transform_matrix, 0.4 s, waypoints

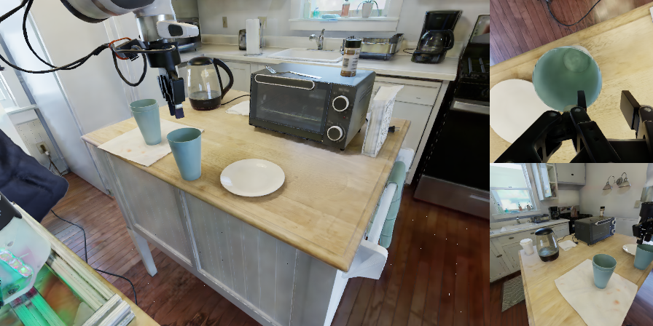R 430 -50 175, -5 -11 -99, 41 91 -12, 41. Camera 7 -549 404, 70 48 -53, 54 -84 -4
matrix: -0.913 0.405 -0.049 0.430 0.408 0.907 -0.106 -0.050 0.001 -0.116 -0.993 0.175; gripper: 0.041

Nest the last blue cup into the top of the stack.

matrix: -0.909 0.413 -0.052 0.425 0.416 0.902 -0.116 -0.048 -0.001 -0.127 -0.992 0.128; gripper: 0.040
